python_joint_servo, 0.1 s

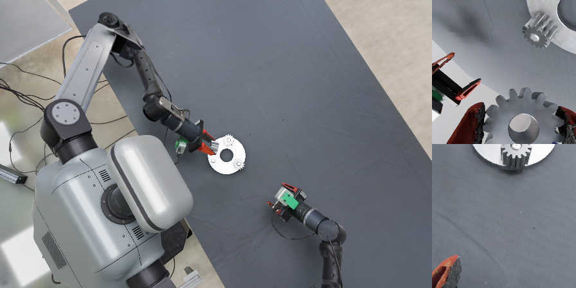R joints 22 128 -85 32 -61 -81, 400 -213 108, -23 67 -71, 94 33 0, 70. L joints -6 133 -32 74 54 88, 296 34 145, 38 -74 -56, 44 68 -59, 42. Camera 246 -61 1231, 6 9 -99, 86 -52 0
right.servo_j([0.392, 2.238, -1.481, 0.561, -1.071, -1.406])
right.gripper.move(0.070)
left.servo_j([-0.107, 2.329, -0.555, 1.288, 0.936, 1.536])
left.gripper.move(0.042)

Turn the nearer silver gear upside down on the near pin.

left.servo_j([-0.107, 2.323, -0.556, 1.286, 0.919, 1.546])
left.gripper.move(0.000)
